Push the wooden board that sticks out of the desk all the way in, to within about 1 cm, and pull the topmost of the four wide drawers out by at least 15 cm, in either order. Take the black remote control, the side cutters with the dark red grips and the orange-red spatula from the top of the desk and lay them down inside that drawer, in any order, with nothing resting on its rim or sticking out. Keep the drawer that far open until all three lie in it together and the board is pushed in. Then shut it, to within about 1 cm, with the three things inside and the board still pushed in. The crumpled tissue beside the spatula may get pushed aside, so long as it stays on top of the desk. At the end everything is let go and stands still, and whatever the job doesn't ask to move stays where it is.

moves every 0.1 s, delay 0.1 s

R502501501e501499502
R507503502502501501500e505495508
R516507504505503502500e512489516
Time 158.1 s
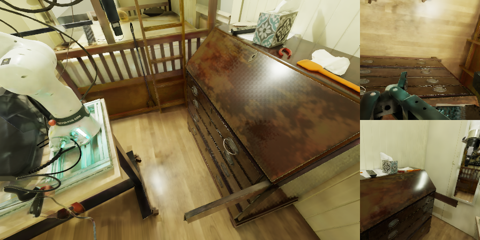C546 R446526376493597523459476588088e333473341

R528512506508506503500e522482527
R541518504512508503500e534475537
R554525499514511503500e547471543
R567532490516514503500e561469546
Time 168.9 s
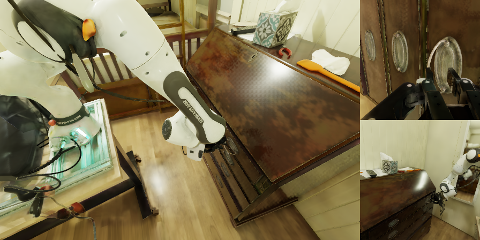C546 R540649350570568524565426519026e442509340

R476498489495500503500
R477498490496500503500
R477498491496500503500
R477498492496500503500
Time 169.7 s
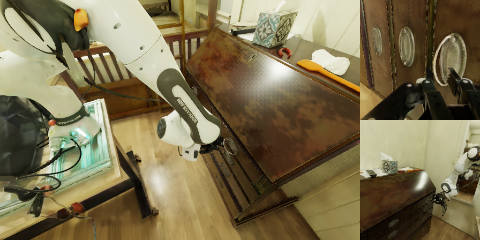C546 R535648347569569522566428521026e441505340

R498503500
R501503500
R502503500
R503502500
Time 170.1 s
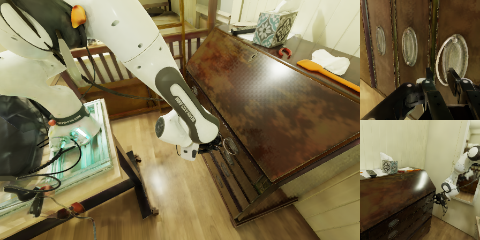C546 R533648347568570521567429522026e440504340

R503502500
R503502500
R503502500
R503502500
R503502500
R502503500
R501504500
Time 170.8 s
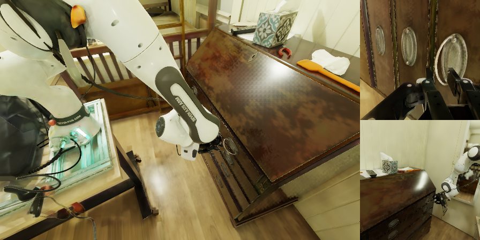C546 R533648347568570521567429522026e440505340

R500504500
R500503500
hold
hold
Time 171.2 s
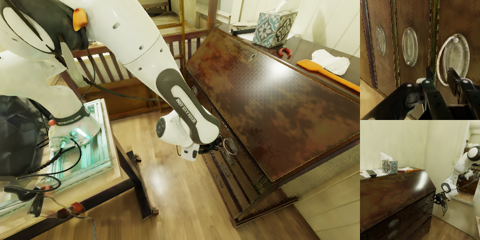C546 R534649347568570521567429521026e441505340

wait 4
R507506503
R515514505
R522521507
R526527509
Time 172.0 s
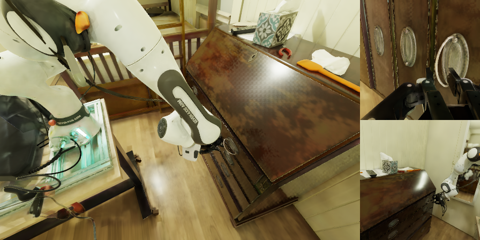C546 R536650348568570521567429521026e441507340

R524527509
R520524508
R516519505
R513515503
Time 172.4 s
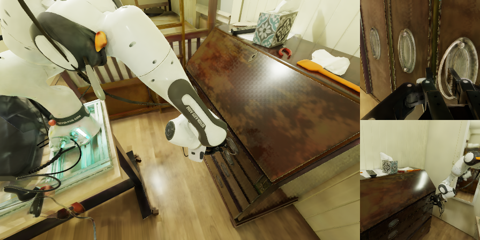C546 R541656350568570522567428521026e445515341

R509510502
R506506502
R504504502
R502503503
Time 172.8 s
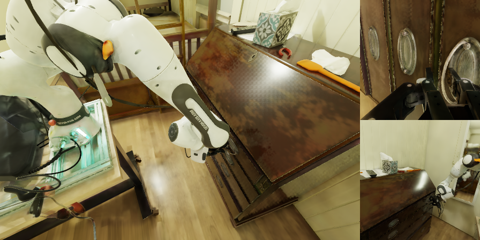C546 R544659350568570521567428521026e446518341

R502502503
R501502503
R501502502
hold
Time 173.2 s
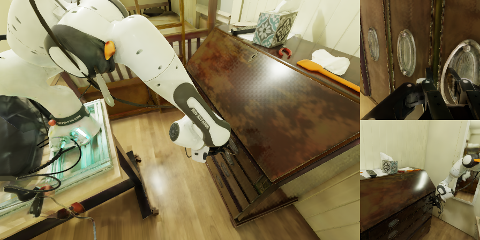C546 R544659351568570522567429522026e447519342

hold
R499500498
R499500498
hold
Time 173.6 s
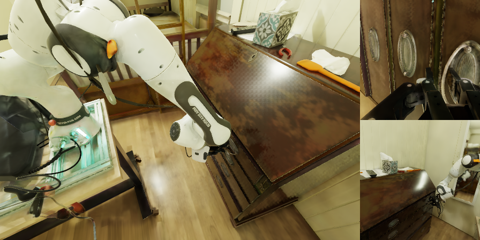C546 R544659351568571521567429522026e447519343

hold
hold
R500499501500500500474
R500499501500500500474
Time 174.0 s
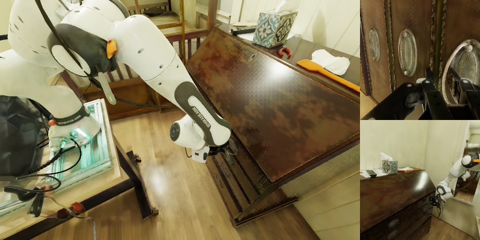C546 R544659350568571521567429522025e447519343

R499499501500500500476
R497501500500500500487
R487501497500501501494
R479500495500501501494
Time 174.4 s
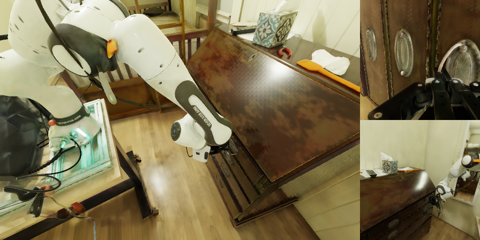C546 R546658351568570521567429522006e447519343

R468500491500501501494
R457500488
R440500483
R427499479
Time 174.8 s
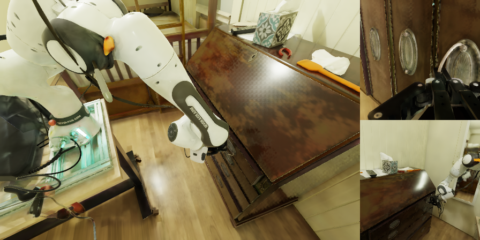C546 R541658350568570521567428521006e446516342

R416499476
R409499474
R406499473
R406499473
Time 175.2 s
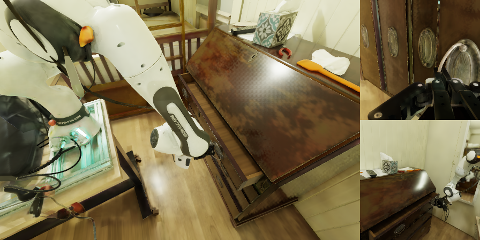C546 R524659344568570522567428520006e441509337

R408499473
R410499474
R419498477
R429498479
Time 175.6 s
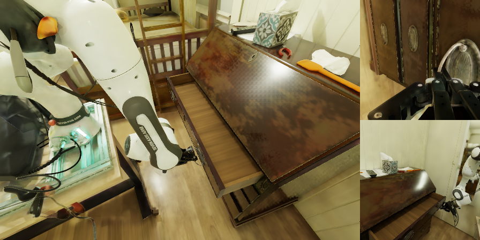C546 R502659338568570522567428520006e435502332

R442498483
R453498487
R465498490
R473498492
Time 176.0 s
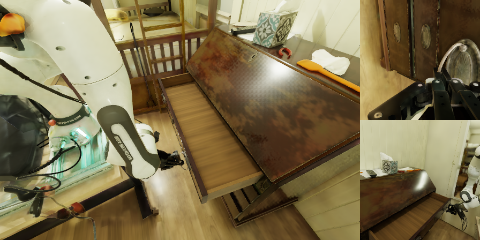C546 R487659333568571522568429520006e431498328

R481498495
R486498496
R489498497
R490498497
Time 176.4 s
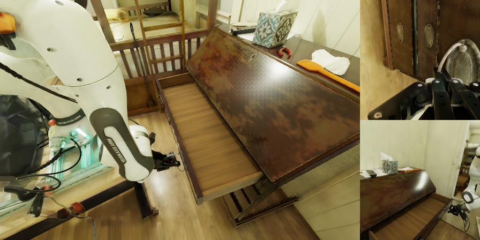C546 R484659332567571521568429520006e430498327

R490498497
R490498497
R491498498
R493498498
R496498499
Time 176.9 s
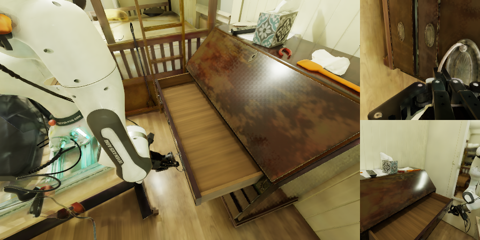C546 R482659331568571521568429520006e429497327

R500498500
R503498501
R504498502
R504498502
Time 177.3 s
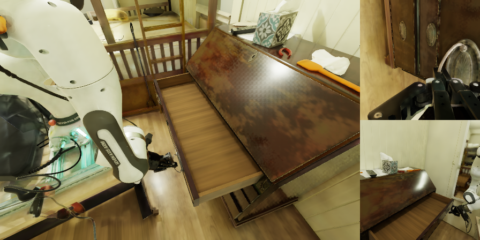C546 R480659331567571520568430521006e429497326

R504498502
R504498502
R504498502
R504498502
R504498502
R504498501500499499530
R504498501500499499530
R497490499500499499529
R489483496500500500519
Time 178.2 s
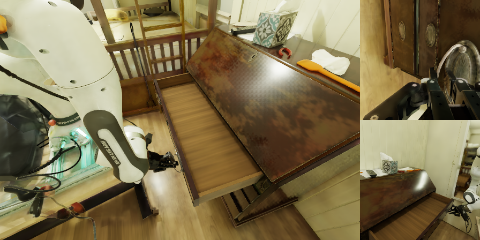C546 R481658331568571521567429522021e428496326

R485472494499499500509
R484464492498498499500
R495449493495494498500
R505438495493491497500
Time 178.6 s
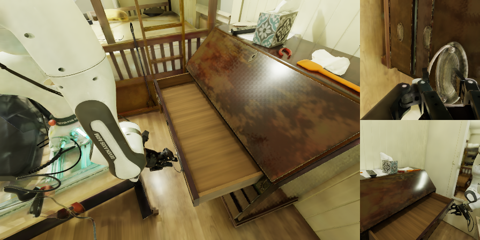C546 R479652332568570523565429526036e425491329

R518426499489487497500
R526418504487484497500
R536417512485484496500
R543420517483484494500
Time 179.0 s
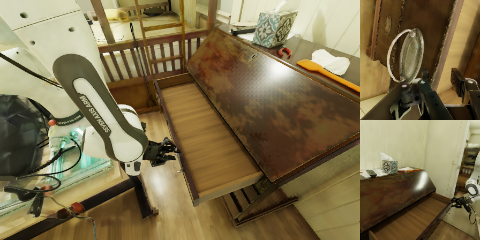C546 R485633332568569525555429544036e415478337

R549428522483486493500
R553436523482486492500
R559444523481487490500
R565450521481489489500
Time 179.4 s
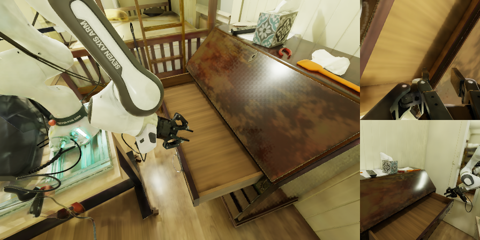C546 R500610340570566526539434565036e406469350

R570456521481490488500
R573460521481491488500
R575462521481492488500
R577464521481492488500
